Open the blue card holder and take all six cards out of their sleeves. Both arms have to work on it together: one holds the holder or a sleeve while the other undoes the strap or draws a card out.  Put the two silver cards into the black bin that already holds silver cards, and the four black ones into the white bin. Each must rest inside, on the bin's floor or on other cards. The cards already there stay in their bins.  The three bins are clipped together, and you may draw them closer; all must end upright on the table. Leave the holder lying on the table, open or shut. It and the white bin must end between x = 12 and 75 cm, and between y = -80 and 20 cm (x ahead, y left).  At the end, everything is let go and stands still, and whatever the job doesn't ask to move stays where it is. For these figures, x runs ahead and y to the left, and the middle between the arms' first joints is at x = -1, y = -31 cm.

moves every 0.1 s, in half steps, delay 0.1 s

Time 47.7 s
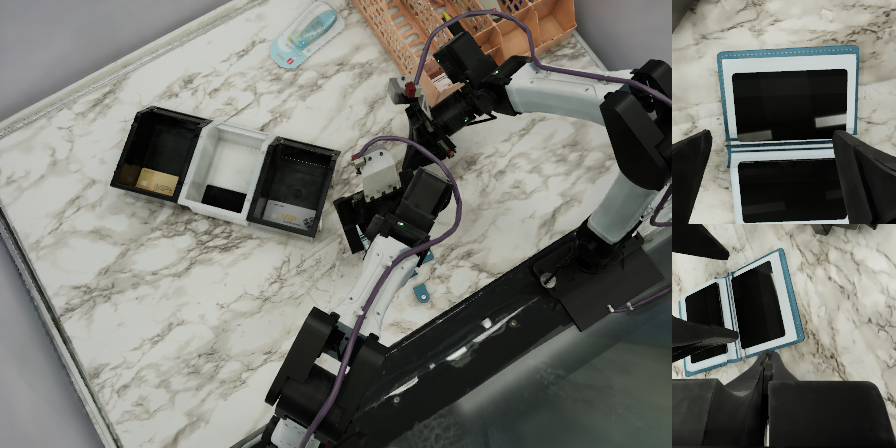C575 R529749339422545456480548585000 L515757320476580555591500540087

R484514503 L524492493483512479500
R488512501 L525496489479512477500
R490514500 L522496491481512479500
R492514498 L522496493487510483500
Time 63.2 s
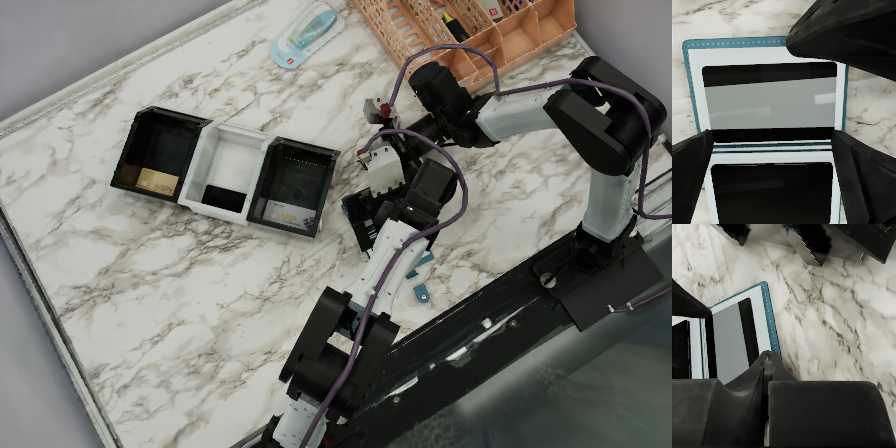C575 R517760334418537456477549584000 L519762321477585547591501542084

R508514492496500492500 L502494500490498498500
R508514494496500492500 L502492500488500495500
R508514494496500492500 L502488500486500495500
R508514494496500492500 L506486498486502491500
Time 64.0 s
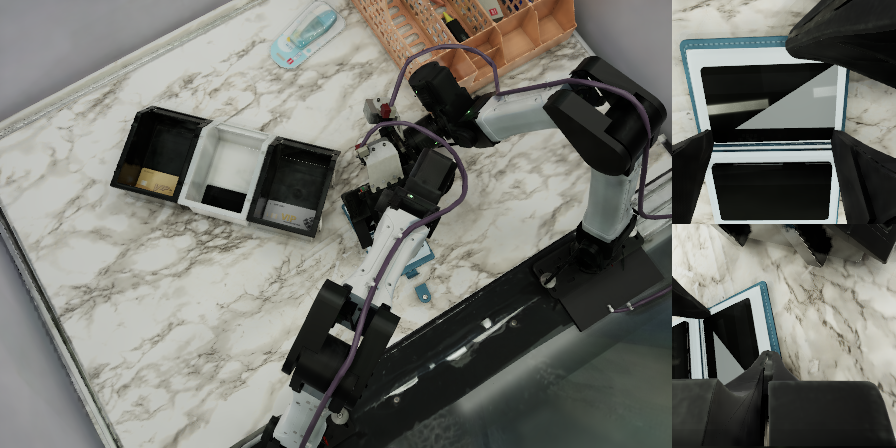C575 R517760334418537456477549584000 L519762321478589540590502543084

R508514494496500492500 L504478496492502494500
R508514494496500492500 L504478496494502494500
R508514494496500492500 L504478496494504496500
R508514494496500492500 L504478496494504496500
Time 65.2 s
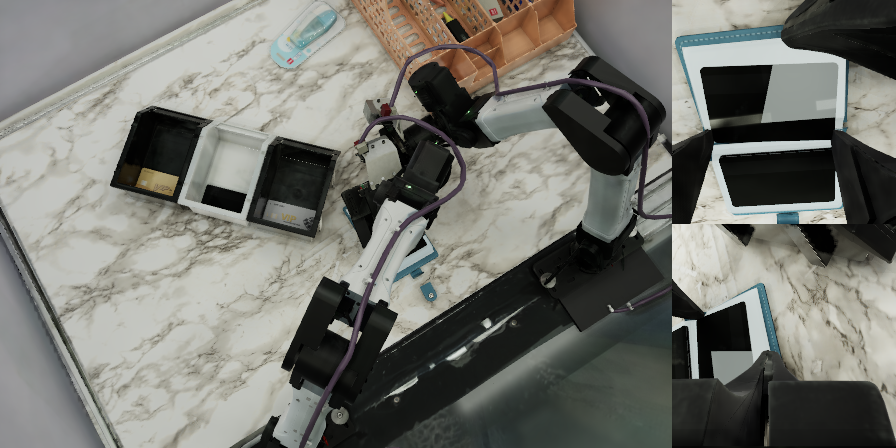C575 R517760333418536455476550583000 L520761319483592534591502541084

R506514496498502492500 L498490508506498502500
R508514496498502492500 L498490508506498502500
R508514496498502492500 L498490508506498502500
R508514496498502492500 L498490508506498502500
R508514496498502492500 L496490508506498502500
R508514496498502492500 L496492508506498502500
R508514496498502492500 L496492508506498500500
R508514496498502492500 L498492508
R508514496498502492500 L498492508
R508514496498502492500 L500494506
R508514496498502492500 L500494506
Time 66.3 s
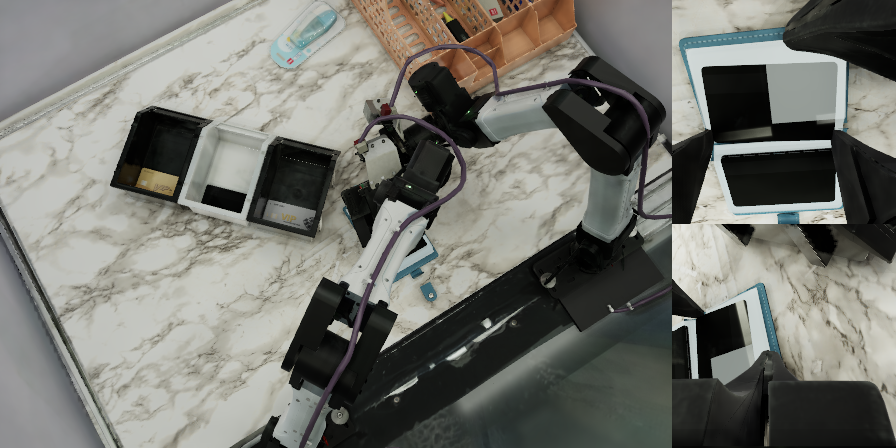C575 R517760333418536455476550583000 L520760320482592535591502542082

R508512496498502492500 L504502498
R506512496498502492500 L507518488492502498514
R506512496498502492500 L507524484490502498500
R508514496498502492500 L500500500500500500496
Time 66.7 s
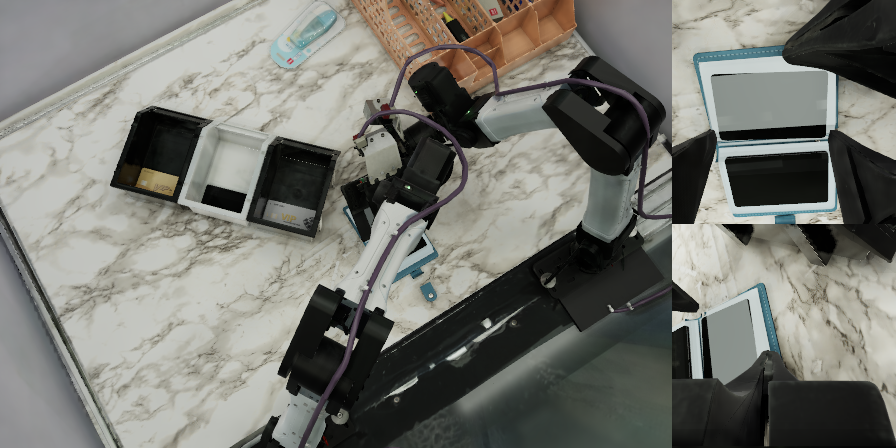C575 R517760333418536455476550583000 L519756322480589540590501543083

R508514498498502492500 L500500500500500500492
R506512496498502492500 L500500500500500500494
R506512498498502492500
R506512498498502492500
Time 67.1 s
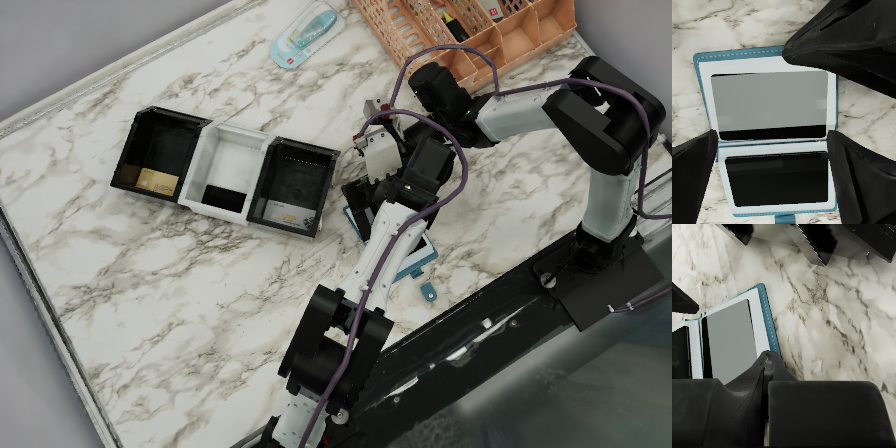C575 R517760333418536455476550583000 L519756322480589540590501543078

R508512496498502492500
R506512496498502492500
R506514496498502492500
R506514496498502492500
R506514498498502492500
R508512498498502492500
R506514496498502492500 L502504490506502498509
R506516496498502492500 L503506484512504497509
R506516498498502492500 L501508480512504497507
R506516498498502492500 L503504480512504497500
R506516498498502492500 L509502486516504497500
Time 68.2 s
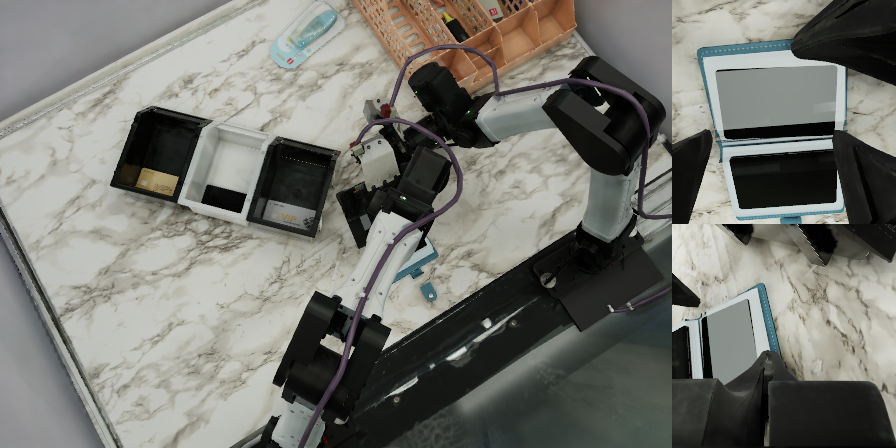C575 R517760333418536455476550583000 L518757320482588543591498542086

R506516496498502492500 L509506484516504497500
R506516498498502492500 L505508482512504499500
R506516498498502492500 L504508490510502498500
R506516498498502492500 L502512496506500498500
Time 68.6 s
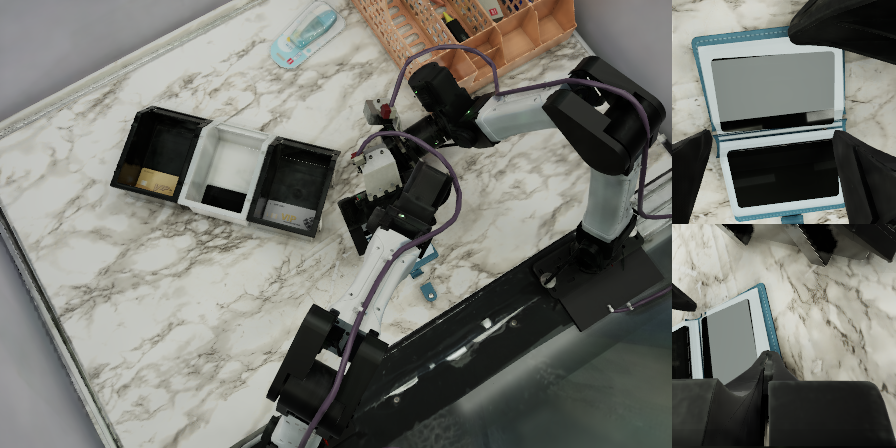C575 R517760333418536455476550583000 L519758319484586549591494540086

R506516496498502492500 L500512496
R506516498498502492500 L498512492
R506516498498502492500 L498510492
R506516496498502492500 L497512488
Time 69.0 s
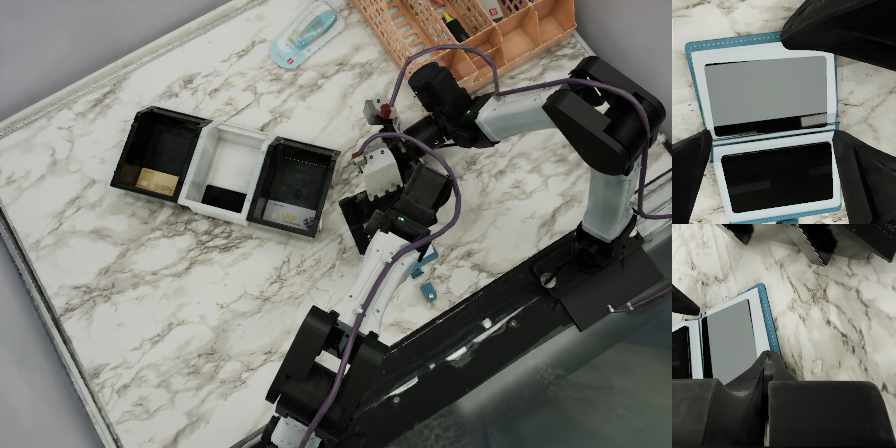C575 R517760333418536455476550583000 L520758320485584552591492540086

R506516496498502492500 L497512488
R506516498498502492500 L497512488
R506516498498502492500 L496510490
R506516498498502492500 L498504494
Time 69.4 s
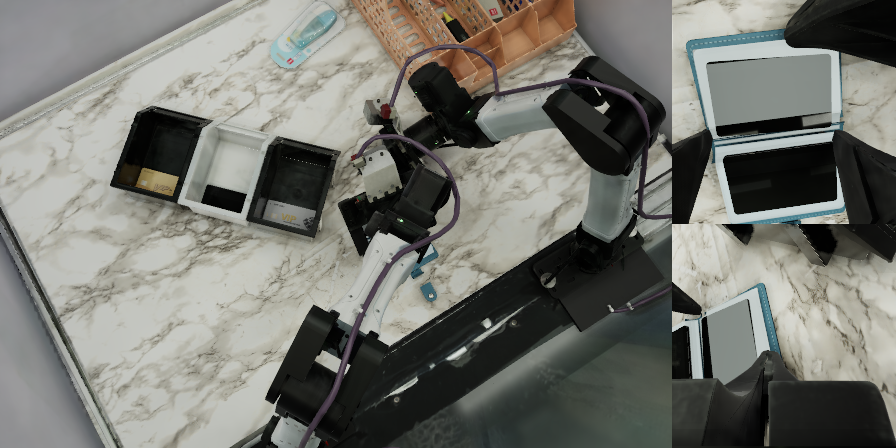C575 R517760333418536455476550583000 L520759319485585551591492540087

R506516496498502492500
R506516496498502492500
R506516498498502492500
R506516498498502492500
R506516498498502492500
R506516498498502492500 L504500498
R506516498498502492500 L506502498
R506516498498502492500 L506506498
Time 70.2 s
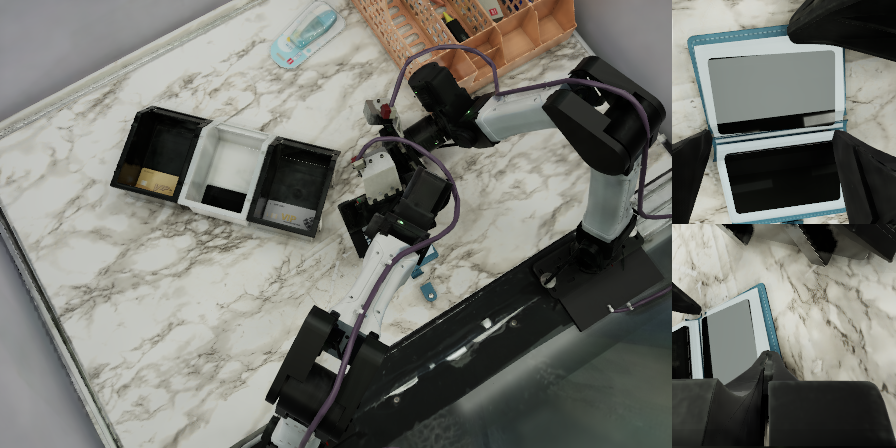C575 R517760333418536455476550583000 L520759318485585551591493540087

R506516496498502492500 L504508498
R506516498498502492500 L500510500
R508516498498502492500 L498512500
R506516498498502492500 L498512500
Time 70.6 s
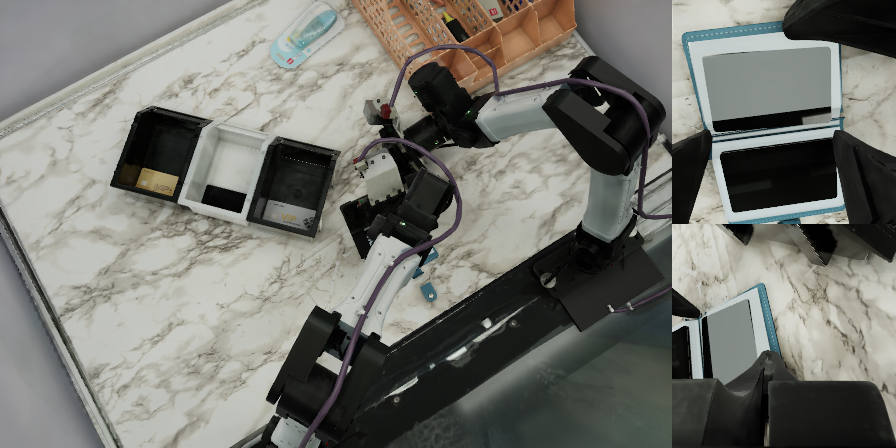C575 R517760333418536455476550583000 L520759318485584551591492540086

R506516498498502492500 L498510500
R506516498498502492500 L498510500
R506516498498502492500 L498510500
R506516498498502492500 L498510500
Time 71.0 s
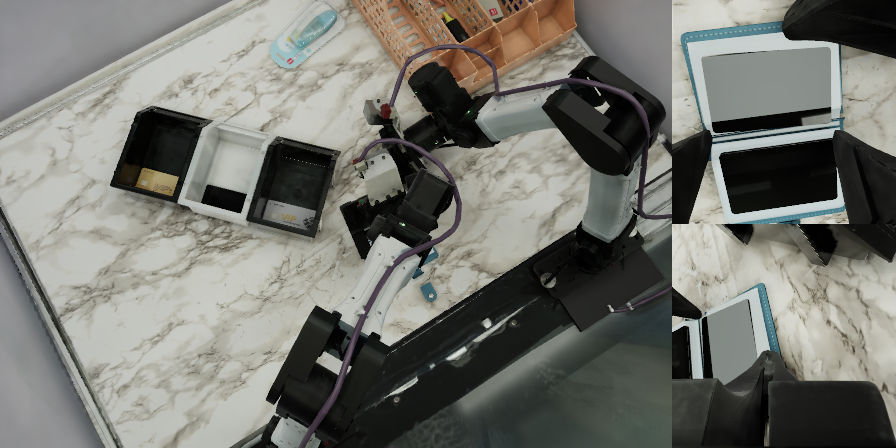C575 R517760333418536455476550583000 L520759318485584552591492540087

R506516498498502492500 L498510498
R506516498498502492500 L498510498
R506516498498502492500 L498508498
R506516498498502492500 L498508498
R506516498498502492500 L498508498
R506516498498502492500 L498508498
R506516498498502492500 L498508498
R506516496498502492500 L498506498
R506516498498502492500
R506516498498502492500
R506516498498502492500
R506516498498502492500 L498502504
R506516498498502492500 L498502506
